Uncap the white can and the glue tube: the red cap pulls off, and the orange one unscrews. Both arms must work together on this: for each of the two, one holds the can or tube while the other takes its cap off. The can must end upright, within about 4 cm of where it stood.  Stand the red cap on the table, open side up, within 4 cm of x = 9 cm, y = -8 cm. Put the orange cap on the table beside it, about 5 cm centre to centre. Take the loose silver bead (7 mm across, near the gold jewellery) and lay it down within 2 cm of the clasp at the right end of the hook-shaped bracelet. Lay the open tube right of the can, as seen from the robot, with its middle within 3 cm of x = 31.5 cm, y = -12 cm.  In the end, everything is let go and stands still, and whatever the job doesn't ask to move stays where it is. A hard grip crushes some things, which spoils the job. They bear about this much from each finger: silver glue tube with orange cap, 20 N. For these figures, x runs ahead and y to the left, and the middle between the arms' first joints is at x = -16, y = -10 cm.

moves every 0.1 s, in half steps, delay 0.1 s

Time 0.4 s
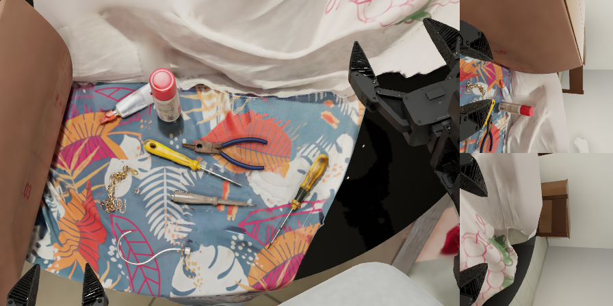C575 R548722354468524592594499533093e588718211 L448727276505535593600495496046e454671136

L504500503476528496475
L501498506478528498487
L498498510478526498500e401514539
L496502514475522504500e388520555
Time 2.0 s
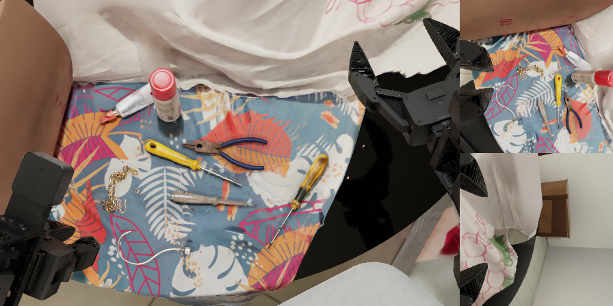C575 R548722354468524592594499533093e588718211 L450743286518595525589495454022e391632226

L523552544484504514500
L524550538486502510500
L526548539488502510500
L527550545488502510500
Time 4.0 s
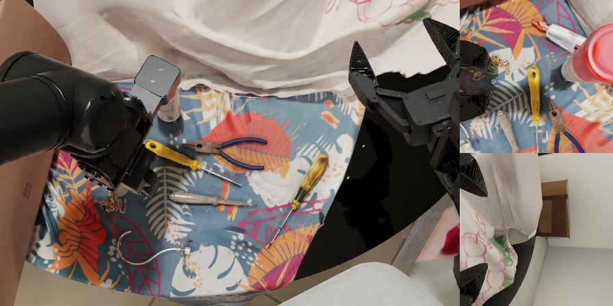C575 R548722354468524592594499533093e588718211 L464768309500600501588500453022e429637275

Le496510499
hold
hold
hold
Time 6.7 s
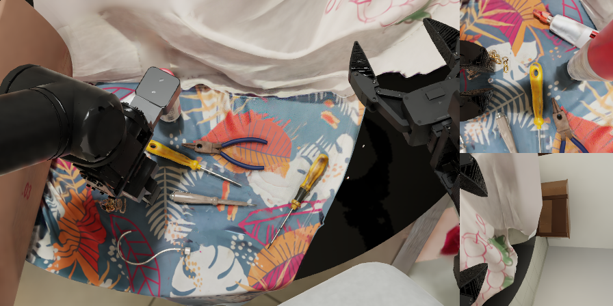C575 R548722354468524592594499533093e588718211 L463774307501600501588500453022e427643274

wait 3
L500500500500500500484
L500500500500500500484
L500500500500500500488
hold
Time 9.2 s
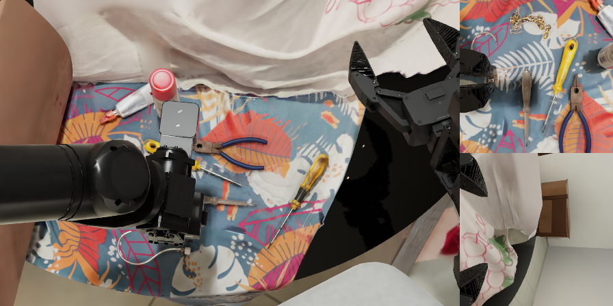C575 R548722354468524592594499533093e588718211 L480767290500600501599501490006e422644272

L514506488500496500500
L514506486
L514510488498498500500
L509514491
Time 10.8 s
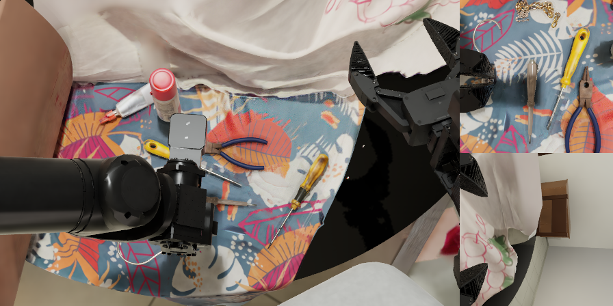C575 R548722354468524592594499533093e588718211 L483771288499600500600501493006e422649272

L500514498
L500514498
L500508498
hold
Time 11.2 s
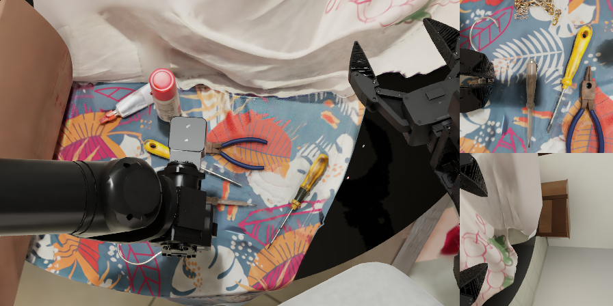C575 R548722354468524592594499533093e588718211 L483774288499600500600501493006e423650272

hold
hold
L502502500500500498509
L502500500500500498509
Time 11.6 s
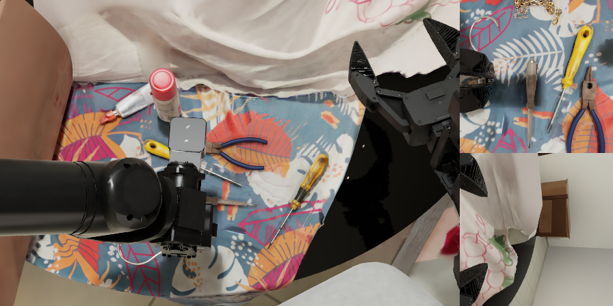C575 R548722354468524592594499533093e588718211 L483774288500600500600500492008e423650272

L500490500500498500507
L500480500
L498462514506500499500
L496450528512502498500
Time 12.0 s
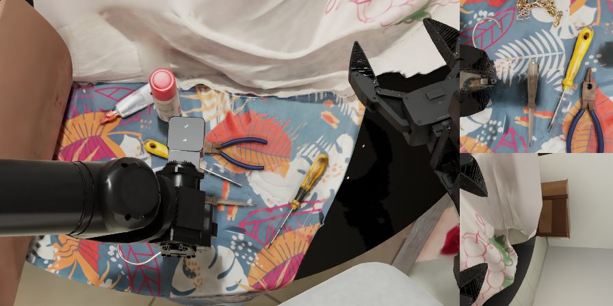C575 R548722354468524592594499533093e588718211 L482770288500600501600500493014e421648271

L492454549525502498540
L490464565531502497540
L492482537518500499540
L492486539518500499522
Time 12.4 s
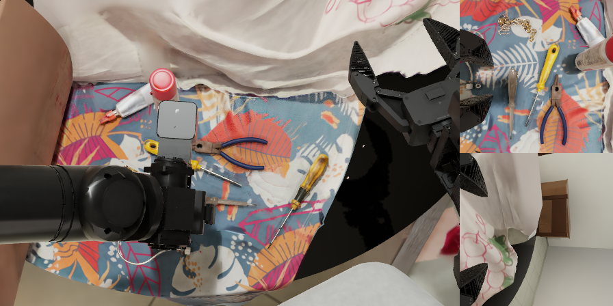C575 R548722354468524592594499533093e588718211 L481763299501598518600500493052e417644268

L489482557529502497511
L491484543521500497500
L490486537519500497500
L488480559529502497500
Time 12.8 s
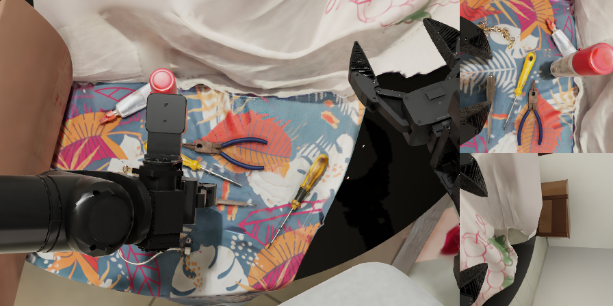C575 R548722354468524592594499533093e588718211 L479760309503594535600500492063e414644266

L489486541520500499500
L492488537518500499500
L492484549525502498500e484516487
L489488541521500497500e484518487
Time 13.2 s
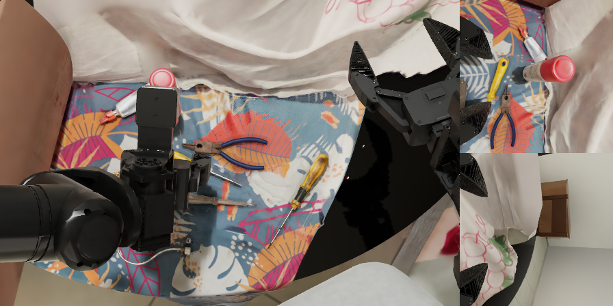C575 R548722354468524592594499533093e588718211 L477757320504586551600501491063e412645265

L489492533517498497500
L491492531514500498500
L492496525510500500500
L495494521510500500500
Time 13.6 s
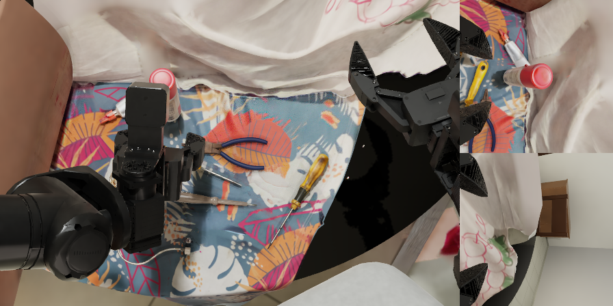C575 R548722354468524592594499533093e588718211 L475755327505580560600500491063e410648263

L497496518508500499500
L496498512506500499500
L496496514506500499500
L496498512506500499500
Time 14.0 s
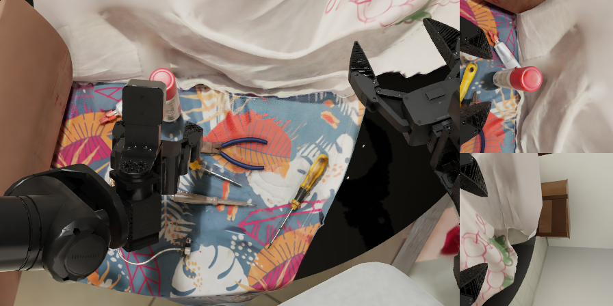C575 R548722354468524592594499533093e588718211 L475754330506576564600500491063e410649263

L496498514506500499500
L496500510
L497500506
hold
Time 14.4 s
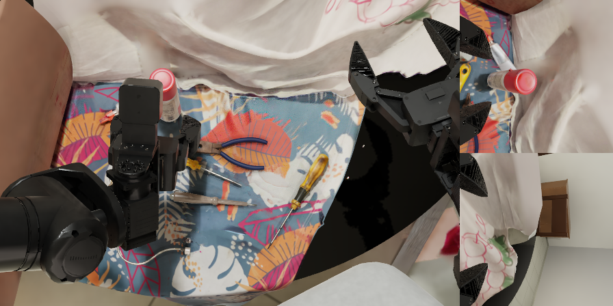C575 R548722354468524592594499533093e588718211 L474753332506575566600500491063e410650263

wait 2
L501506506
L502514512
L506530525
L507536532
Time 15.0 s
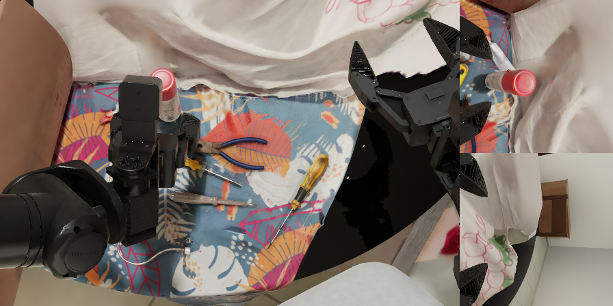C575 R548722354468524592594499533093e588718211 L474757334506575566600500491063e412651264

L506530527
L504524523
L505522521
L503518517
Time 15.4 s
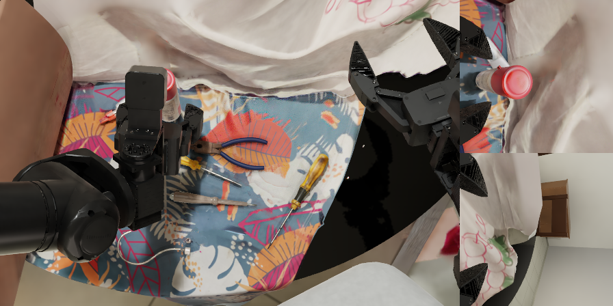C575 R548722354468524592594499533093e588718211 L475762339506575566600500491063e415655267

L504514513
L504512511
L504512511
L504510511
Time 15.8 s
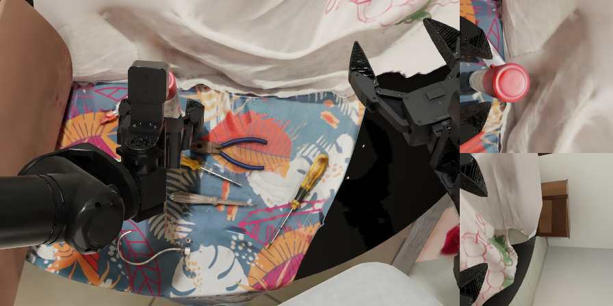C575 R548722354468524592594499533093e588718211 L475765342506574566600500491063e417657268

L503510509
L503510509
L503506505502500500463
L504502503502500500463
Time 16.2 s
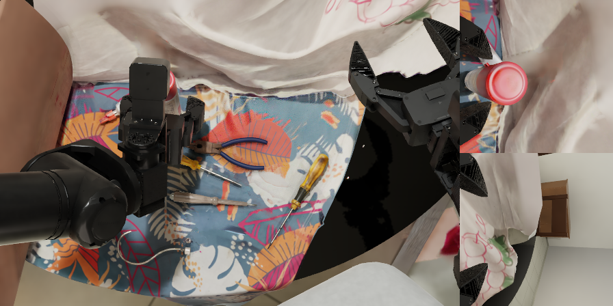C575 R548722354468524592594499533093e588718211 L475767344506574567600500491056e419658269

L502500500500502500470
L502500500500502500487
L502500500500500500489
L500500500500500500489
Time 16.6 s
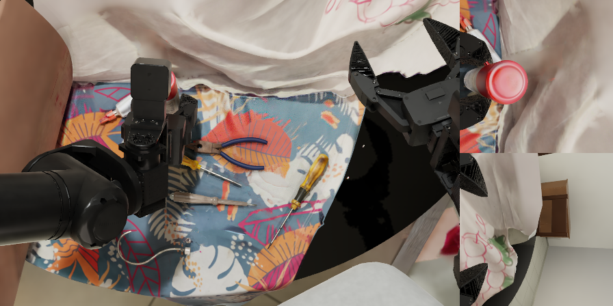C575 R548722354468524592594499533093e588718211 L475767344506574567600500491037e419658269

L500500500500500500489
R490506472508504503463 L500492500
R480512446517510505463 L500482500
R477534440509508506469e521470432 L500480500
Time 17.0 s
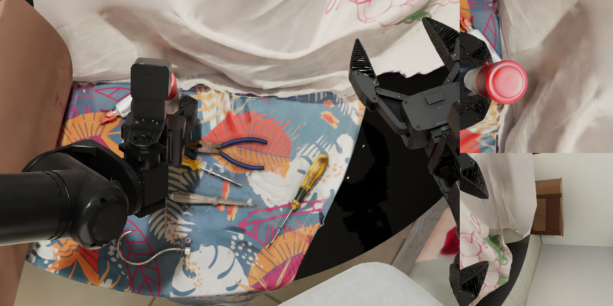C575 R547720349471515595596498529070e588716206 L475766343506574567600500491037e418657269

R476536437509508506485e537470449 L502472498498502500490
R476526435515508505500 L503464492496504499490
R469538426513508506500 L505454497496504497490
R481530452508506503500e521484483 L504470499
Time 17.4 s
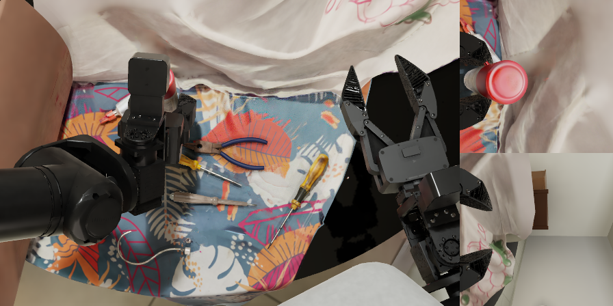C575 R543723337478502598598499522056e591711195 L475760341507576564599500489037e416652267

R474522457509500491500e544490505 L507470483489508494490
R463502454521498481500 L511468459479516493490
R455506450522496477500 L509456459477520492490
R458506457523494473500e539498522 L509460455473522492490
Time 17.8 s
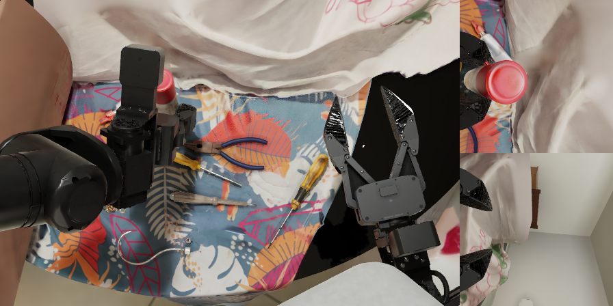C575 R537725328478492597597486521056e595709194 L477756334517584552598493480037e413644265

R462502461523494471500e548500532 L507460455473522492490
R455496462525492472500 L506460461475520492490
R458494461525494472500 L504462460473520492490
R462496461525494472500 L505464458473520492490
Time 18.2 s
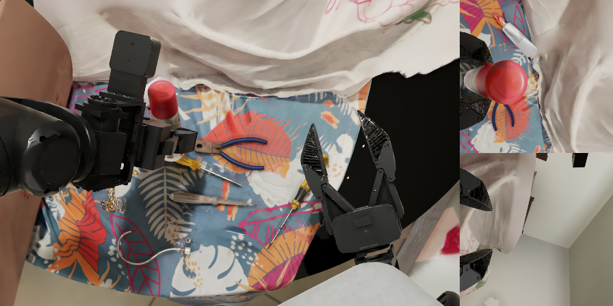C575 R529724320472480594590462519056e600709198 L479750321529592527592480467037e412634263

R461496463525494472500e521500520 L506464461475520492490
R461496463523496471500e521500520 L507466457473520492490
R457494463525494472500 L507466457473520492490
R460494461525494474500 L507466457473520492490
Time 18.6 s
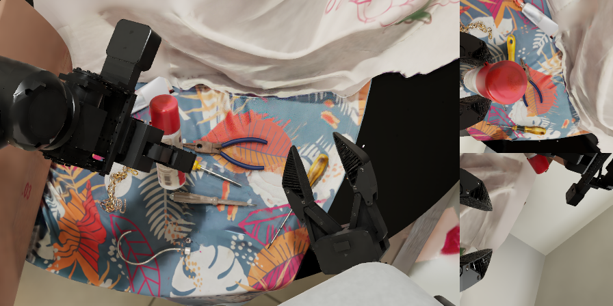C575 R521723312463470588580441513056e603709200 L481743310538592502585466459037e416629265

R463496464523494471500 L507466457473522494490
R462494461525494472500 L507468457473522494490
R464492462525496472500 L509468457473522492490e529506521
R462496461523496471500 L510470453473520492490e529512521
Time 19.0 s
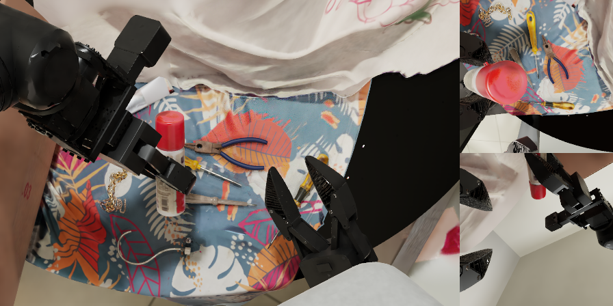C575 R513722305453464580564423503056e603709200 L482737300541588476575452454037e423628269

R464494460525496474500 L514472450471520491490
R464494460525494474500 L514472450471522491490
R464496462523494471500e512496504 L512472449471522491490
R462496459525494472500 L513472447471520491490
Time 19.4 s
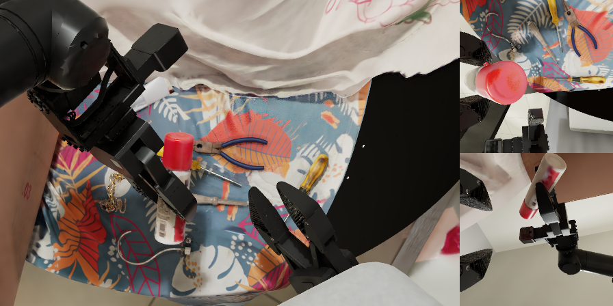C575 R506721297442461572547412490056e604709200 L483731288541577451564438455037e429630273

R462494459525494474500 L512474449473520492490
R469494469520496477500 L509476455475518492490
R478494476513498484500 L507482467483514495490
R481498479510498487500 L506488473486510496490
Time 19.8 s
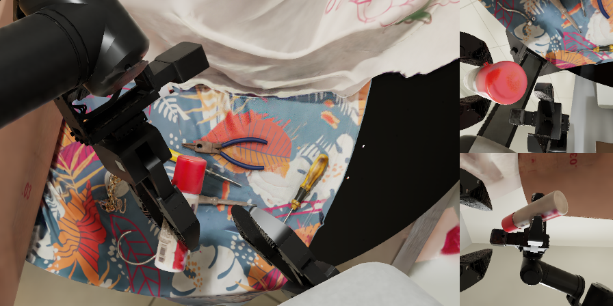C575 R500720291434461564532408477056e605708200 L485726280538566435556427459037e434632276

R485500481510498489500 L504488472486510496490
R488500486508498491500 L504490474486510498490
R490500488505498493500 L503492480490508498490
R491498491505498493500 L503494484492506499490
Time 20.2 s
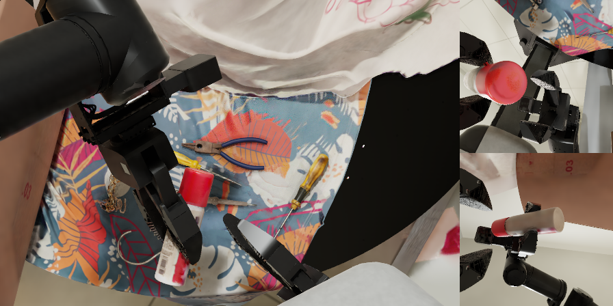C575 R497719288430462561526408472056e605708200 L486724275535559427551423462037e437633277

R493500491505498495500 L502494486494504499490
R497500495 L502496486494504497490
L503494484492506497490
L503494484492506499490
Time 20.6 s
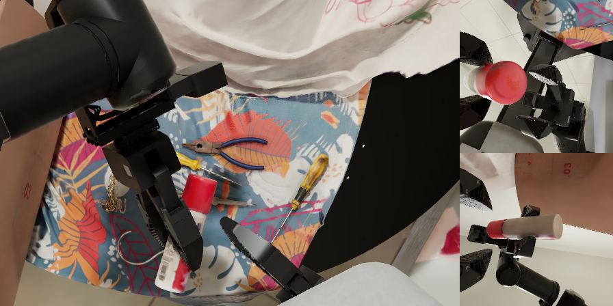C575 R496719287429462560525408470056e605708200 L486722273533555424549421464037e438633278

L502496490
L501500496
hold
hold
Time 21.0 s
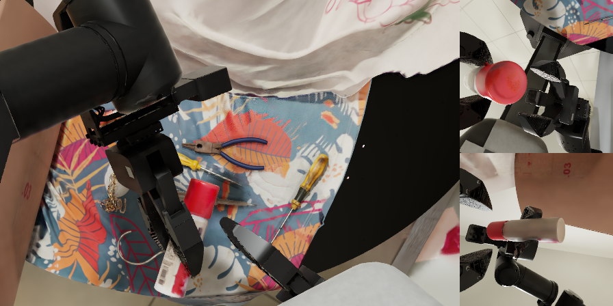C575 R496719287429462559524408470056e605708200 L486722272532554422549420465037e439633278

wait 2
R495496503
R489494508
R476486521
R467478529
R467474531
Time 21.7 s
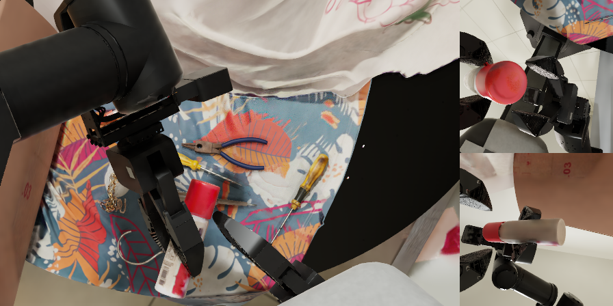C575 R492718290429463559524407471056e603710201 L486722272532554422549420465037e439633278

R467476529
R476482521
R484488512
R491496505498500500469
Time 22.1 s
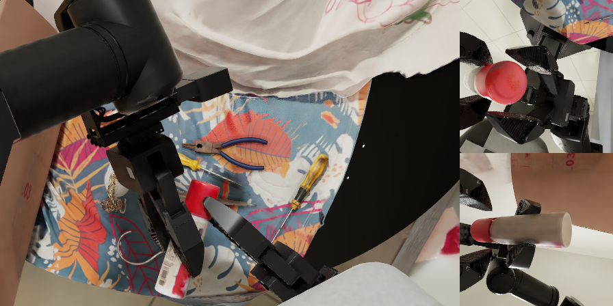C575 R487714295429462559524408470056e599713204 L486722272532554422549420465037e439633278

R496498501498500500469e505502509
R500498500500500500476e505502509
R500498500500500500489
R500498502500500502489
